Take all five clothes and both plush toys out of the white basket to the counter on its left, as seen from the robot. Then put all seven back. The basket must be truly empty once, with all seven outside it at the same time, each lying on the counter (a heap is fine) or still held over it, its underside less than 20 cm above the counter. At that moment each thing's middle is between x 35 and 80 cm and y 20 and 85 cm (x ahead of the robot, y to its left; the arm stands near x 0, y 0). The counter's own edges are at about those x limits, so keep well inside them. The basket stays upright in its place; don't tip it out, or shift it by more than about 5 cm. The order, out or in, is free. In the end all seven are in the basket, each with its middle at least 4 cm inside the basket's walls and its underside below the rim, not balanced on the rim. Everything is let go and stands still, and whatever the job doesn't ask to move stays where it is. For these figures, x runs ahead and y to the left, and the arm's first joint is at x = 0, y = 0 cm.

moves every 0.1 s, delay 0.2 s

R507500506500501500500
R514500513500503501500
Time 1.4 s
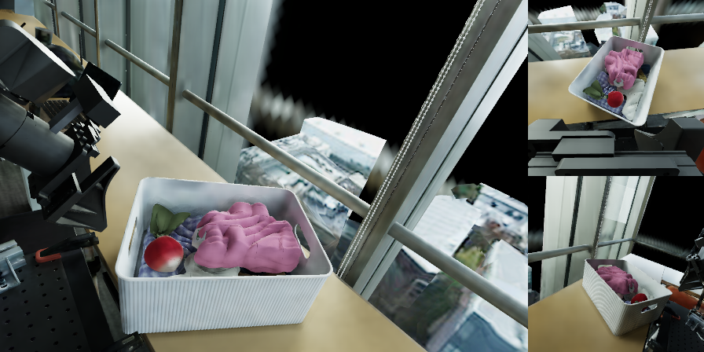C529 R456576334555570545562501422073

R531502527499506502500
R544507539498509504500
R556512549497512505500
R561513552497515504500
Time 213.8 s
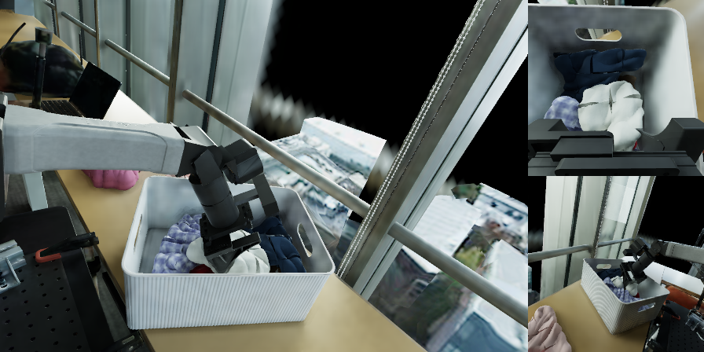C529 R505610354546588512526500403075

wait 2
R498489499
R496480499
R493459498502500497500
R490445497503500494500
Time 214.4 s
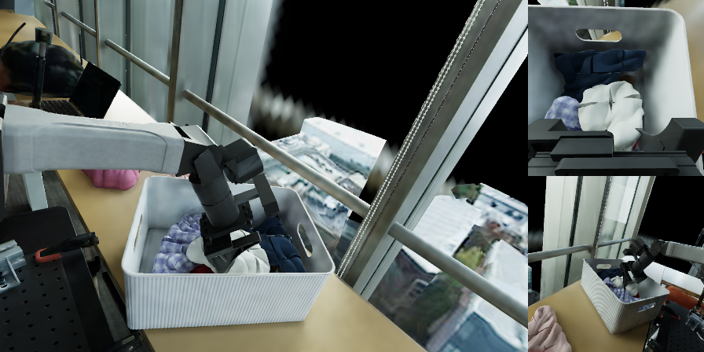C529 R505609354546588513526501403075

R487435496505500491500
R489428496506501488500
R486441503504501489500
R482459512502500491500
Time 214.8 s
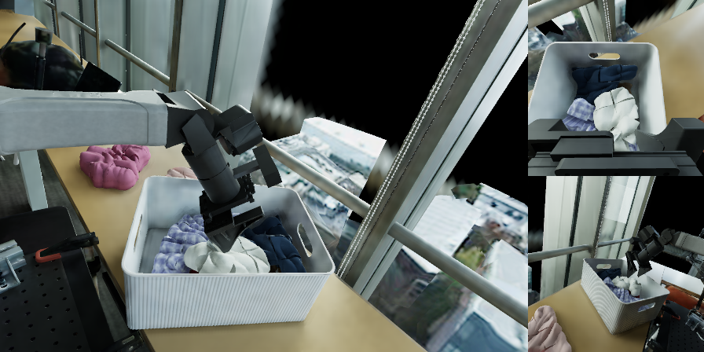C529 R505588354555581518526504403075

R467486530498496497500
R455505544495493502500
R444515556494491503500
R437517559494490503500
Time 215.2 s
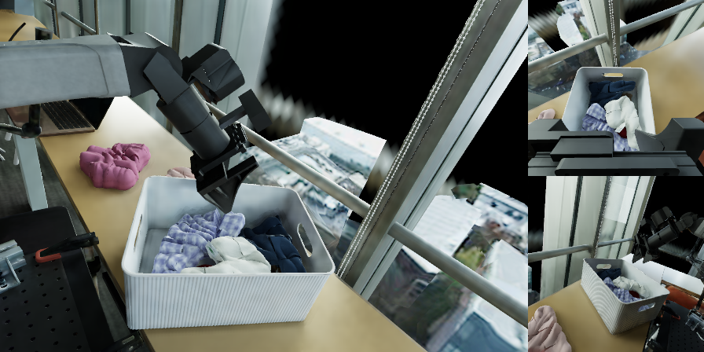C529 R498573361564573524531504405075

R436516558495491501500
R437516556496492500500
R440516554497493499500
R441517555499493497500
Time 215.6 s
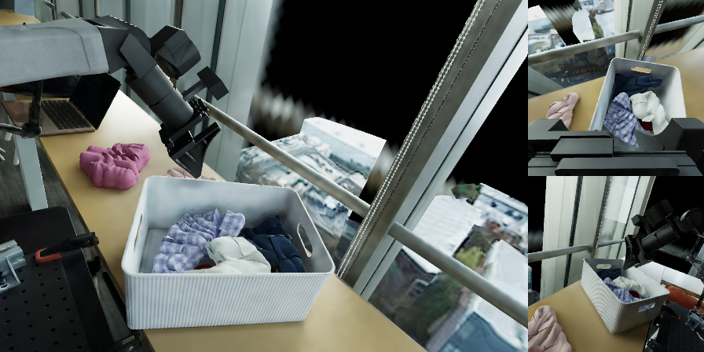C529 R477573383561572533546501411075

R443517558501493495500
R445518562504493494500
R449530564504495495500
R452544564502496495500
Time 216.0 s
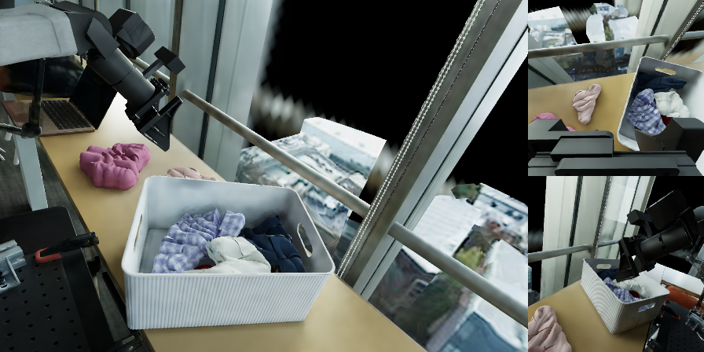C529 R458571398560568541557499418075

R464566554498500498500
R473578545495502499500
R485582531496504499500
R491583522498505498500
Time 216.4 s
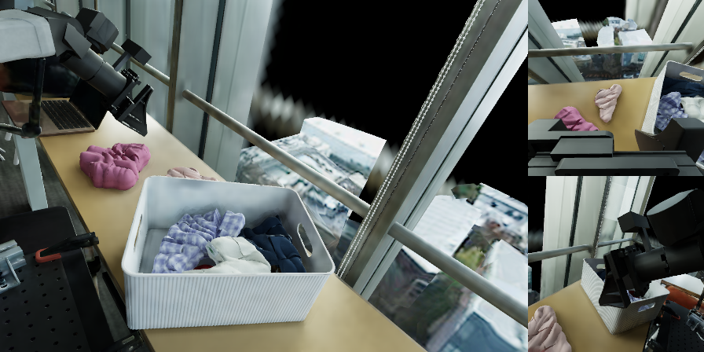C529 R439579417560563550565499424075

R494582517501506498500
R493575519504505497500
R493556521507504497500
R491545521507503498500
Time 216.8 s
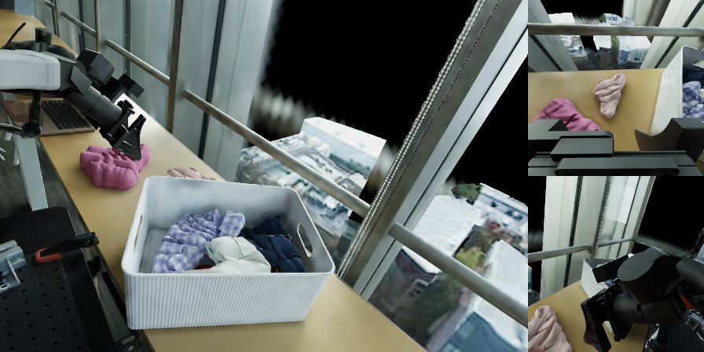C529 R437600418563563544562493422075

R493535516505503499500
R496534509
R498535504498502501500
R497538501496502501500
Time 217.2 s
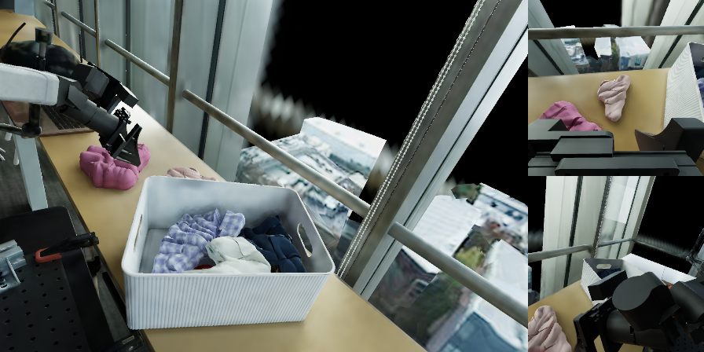C529 R435602423565558549561498421075

R496539499495502502500
R496539499495502502500
R495537497494501502500
R496526497496500502500
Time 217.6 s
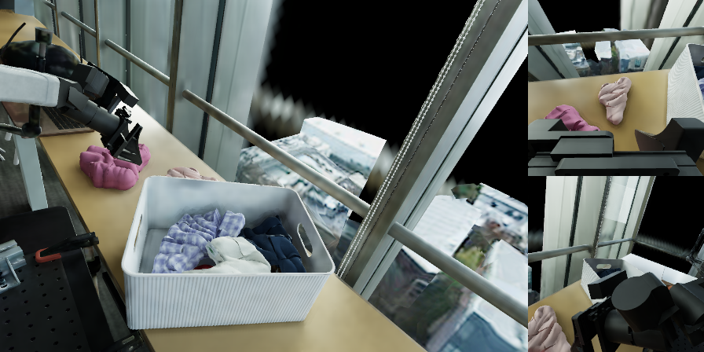C529 R436605424566557549560499420075

R497509499
R499495502
R500491504
R500492503
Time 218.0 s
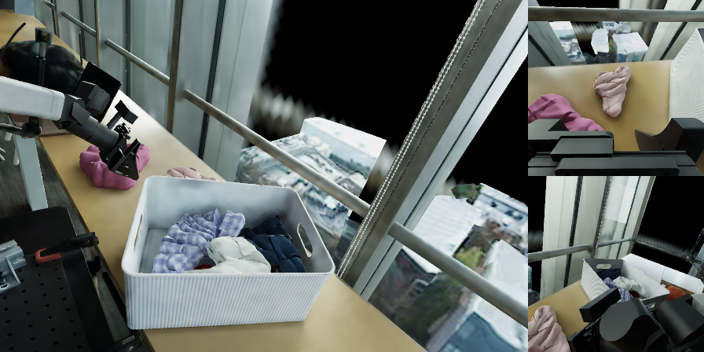C529 R435613423566560545559496420075

R500492502
R500492502
R500493502
R500493501
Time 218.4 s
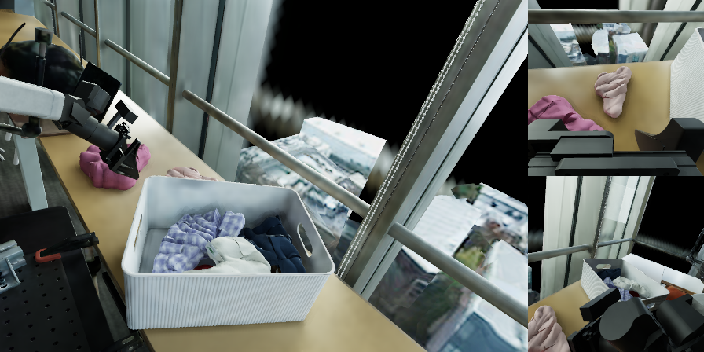C529 R435613423566560546559496420075

R500493501
R500493501
R500493501
R500494501
R500494501
R500494501
R500494501
R500494501
R500495501
R500496501
R500498501
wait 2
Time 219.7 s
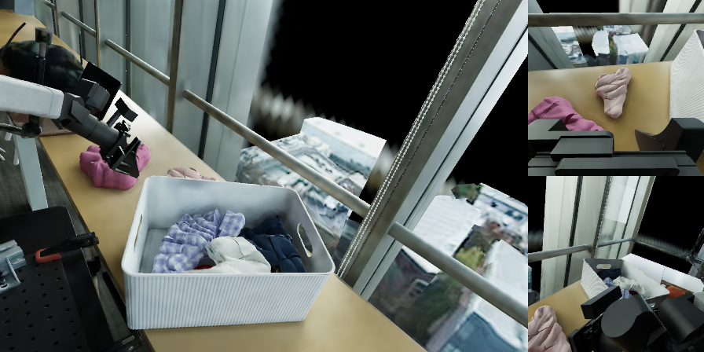C529 R435612423566559546559497420075

hold
R508503507
R515506513
R525514521
R533535522494499500500
R536565514489500501500
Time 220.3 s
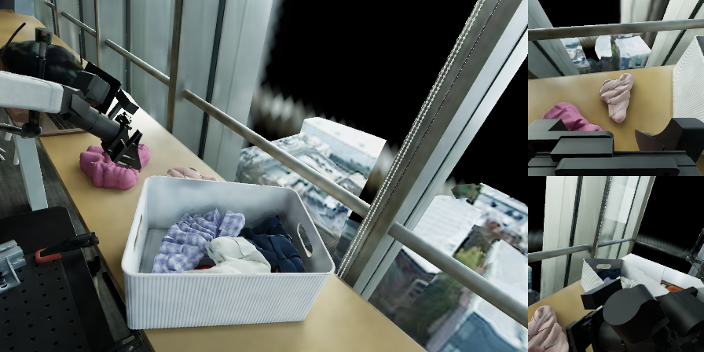C529 R436602430565554553560505420075

R532584505485500502500
R521590498484499502500
R513584498486498502500
R508570498490498501500
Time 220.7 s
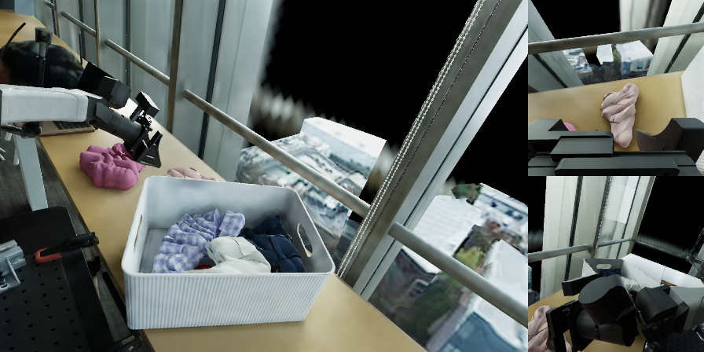C529 R447613436566554551559504419075

R507556501493499501500
R507542500496499500500
R507534498496500500500
R507532496495500500500
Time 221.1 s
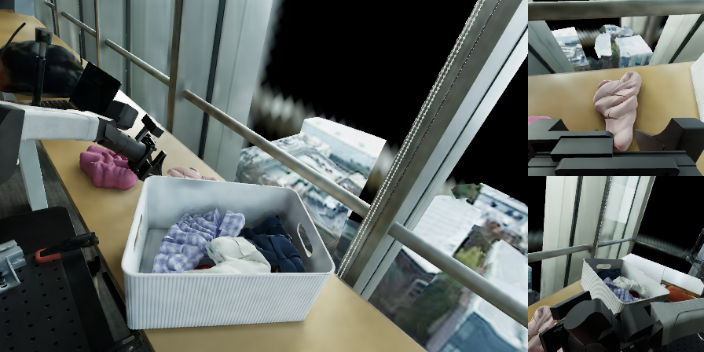C529 R447625437565558550561500421075

R506534494494500501500
R505534493494500501500
R505534493494500501500
R504532493494500501500
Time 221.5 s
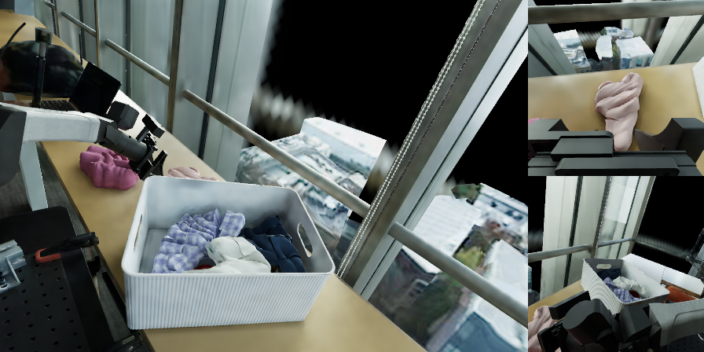C529 R448624438565557551561501421075

R502526493495500501500
R499517495496500501500
R498507497
R498502498
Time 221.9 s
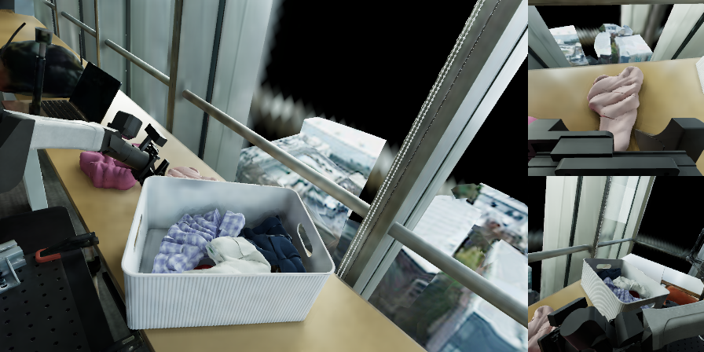C529 R450632437565559548561498421074

R498502498499500500460
R498502498499500500460
R498502498499500500460
R498502498499500500460
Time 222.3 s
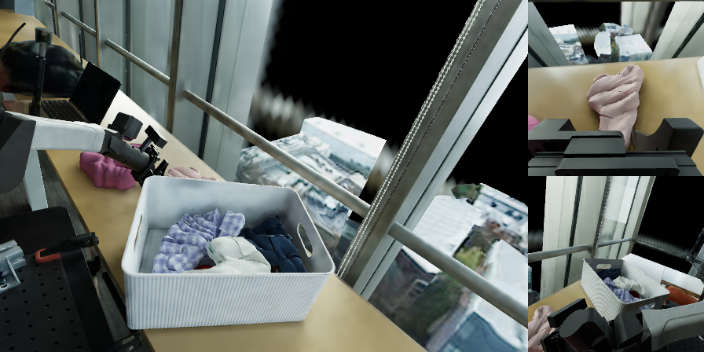C529 R450632437565559548561498421062

R498502498499500500460
R498502498
R499502498
R499502497
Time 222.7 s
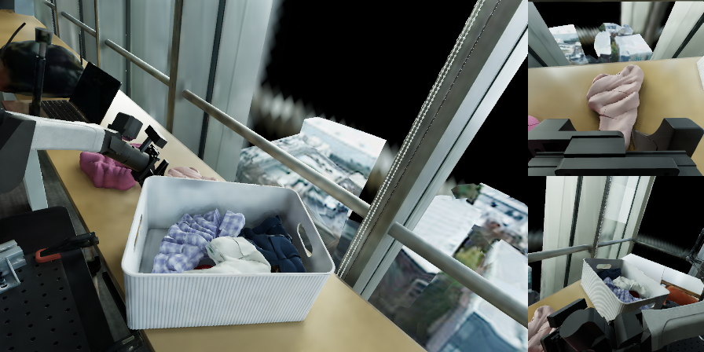C529 R450632437565559548561498421062

R499502497
R499502497
R500502497
R500502497
R499502497
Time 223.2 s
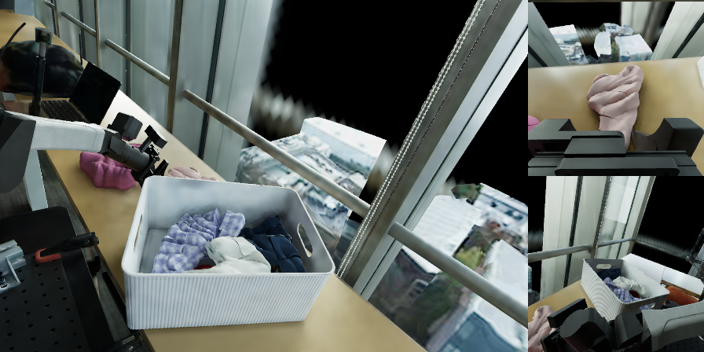C529 R450632437565559548561498421062

R499491498
R499481498
R499460498502501499490
R499440498504501498490
R500417498508499497490
R501394498512498497490
R500372499517494499490
R497364499519490501490
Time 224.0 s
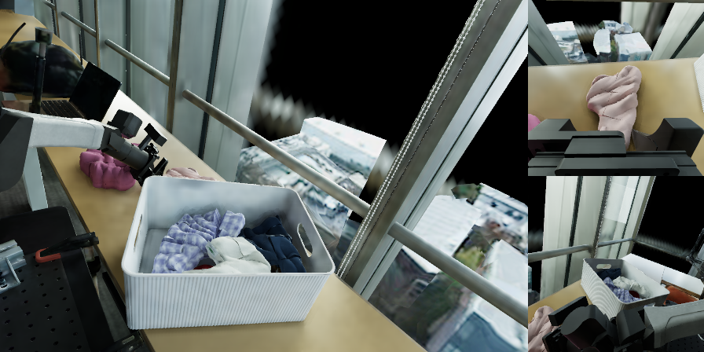C529 R449625435564559548561498421061

R497374495519487502490
R499388491517486503490
R500411492515489502490
R498427493512491501490
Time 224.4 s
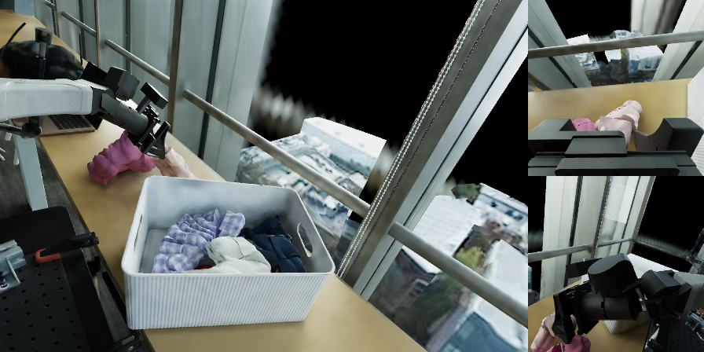C529 R448595436557552563569511428061

R495444496510493500490
R493452497508495500490
R496452497508497499490
R498451496509499498490
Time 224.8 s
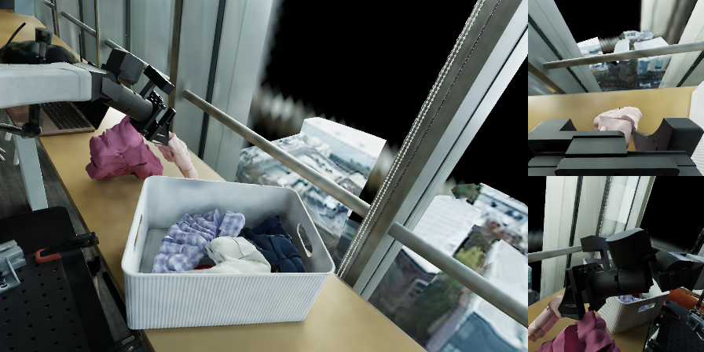C529 R449589435552552568573516433061

R500449497510500497490
R500448497510500497490
R501451497510500497490
R501458498508500498490
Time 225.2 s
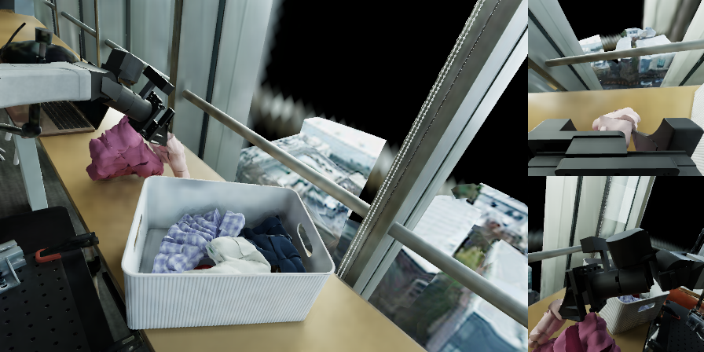C529 R448587435550552569574516434060

R502471500506500498490
R502487501503500499490
R501503501
R500510502
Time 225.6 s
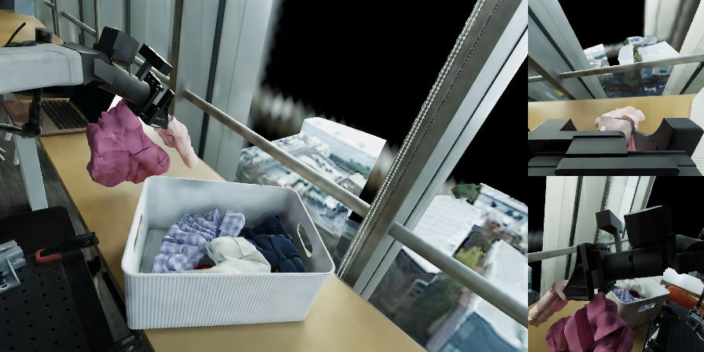C529 R448575434551545573574520436060

R500510502
R499510502
R500509502
R500509502
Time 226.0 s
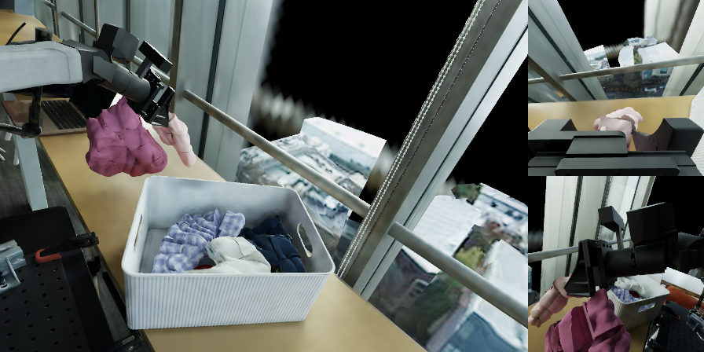C529 R448574434551545573574520436060

R500509501
R500509501
R500508501
R500508501
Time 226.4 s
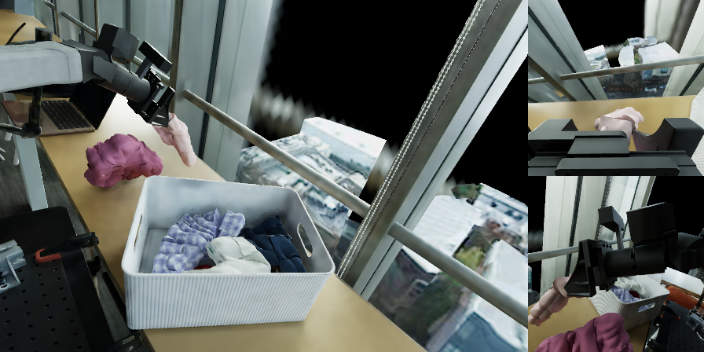C529 R448574434551545574574520436058

R500508501
R500508501
R500508501
R500508501
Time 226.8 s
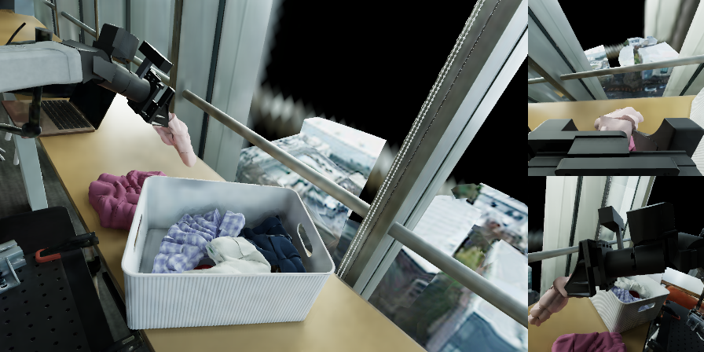C529 R448574434551545574574520436058

R500507501
R500505501
R500503500
hold
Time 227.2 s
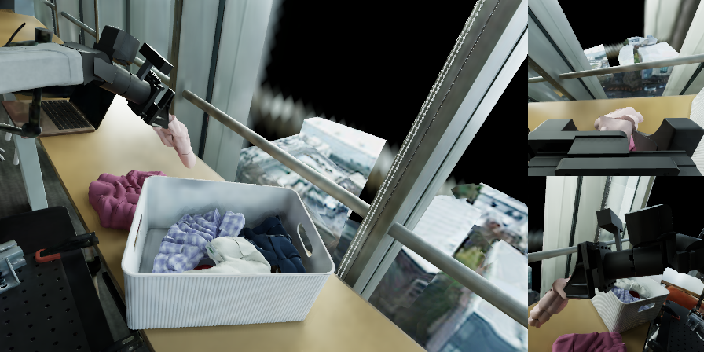C529 R448576435551546573574520436058

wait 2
R502492493500501500490
R504485486500502500490
R509469470499505500490
R513453454499507500490
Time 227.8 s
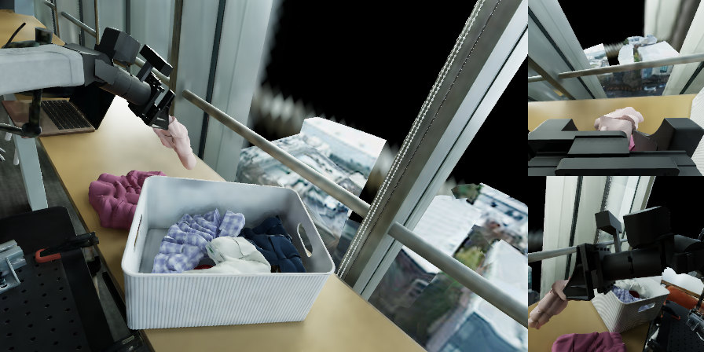C529 R448576435551546573574520436058

R523435435500511499490
R530419423503514498490
R543422417504517497490
R552436416502520497490
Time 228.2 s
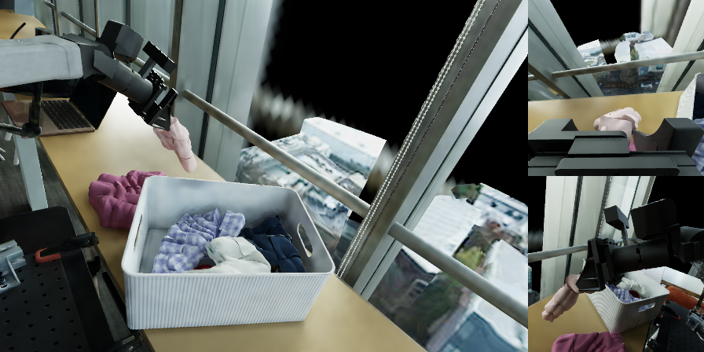C529 R454568423554549568570518431058

R561464419499523499490
R566486423496524501490
R566494427497524501490
R566491429499524499490
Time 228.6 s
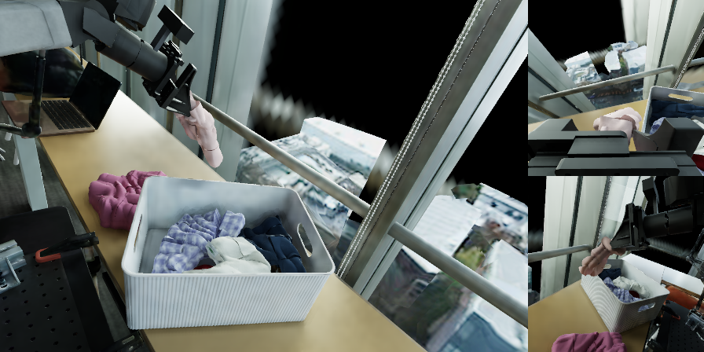C529 R471553404567545560558519421058

R558498438499521499490
R551509446497519501490
R537536462493515507490
R526561475488512512490
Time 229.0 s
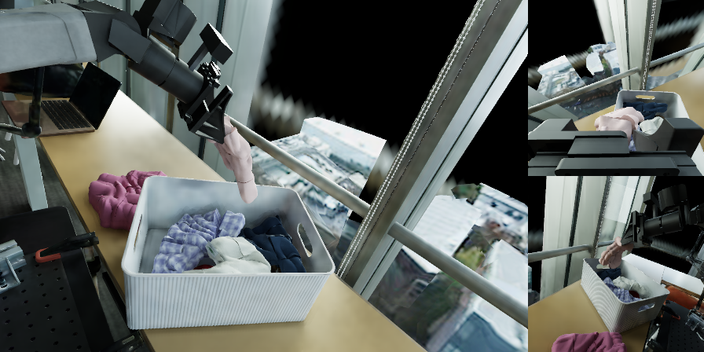C529 R496555381579547540537517408058

R516580486485508516490
R509586489484507518490
R504575492487505515490
R502563494490505512490
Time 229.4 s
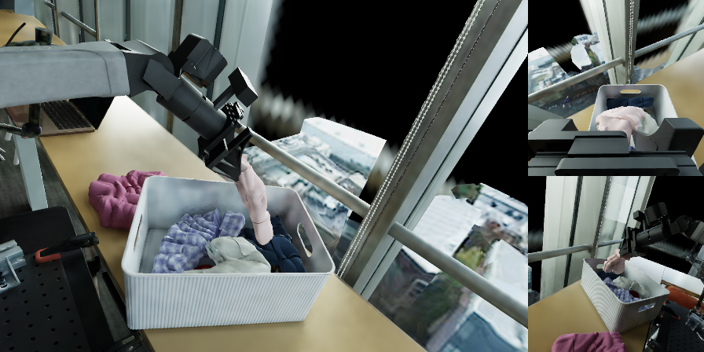C529 R504573376576559528529509405058

R502555494492505510490
R503554494493505509490
R502545493495504506490
R502536493497504504490
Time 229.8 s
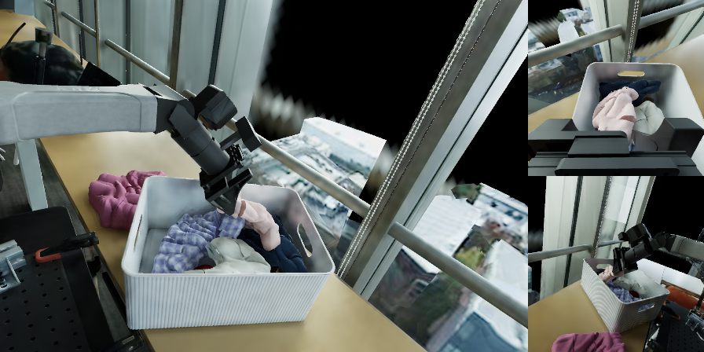C529 R505596377567571520527502404058

R503522493499504502517
R505509495500504500517
R505504496501504499516
R504505495500504500500
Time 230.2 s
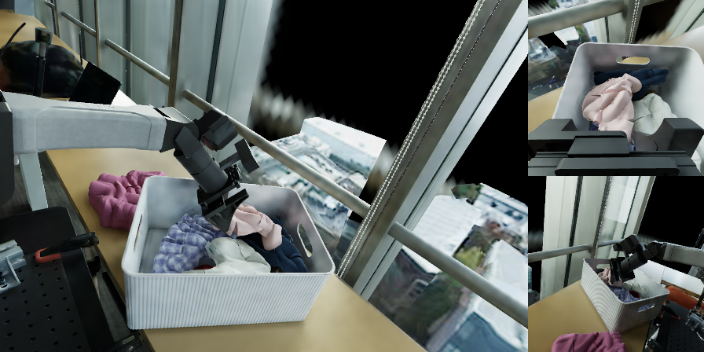C529 R504604377565574518527499404074

R503506494500504501500
R502506493499504501500
R501506493499503501500
R500506495499503501500
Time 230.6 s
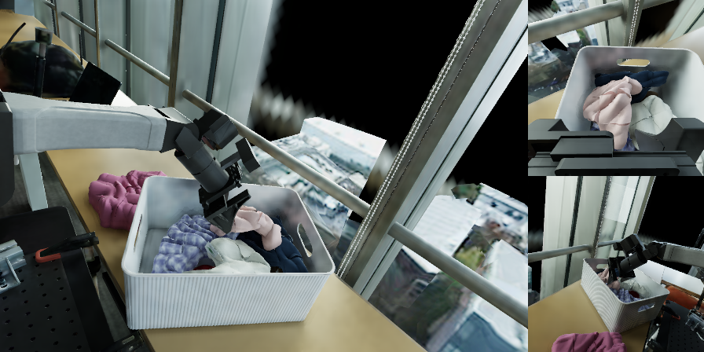C529 R505604377565573518526500404075

R499505496
R500502498
R500502498
R500502498
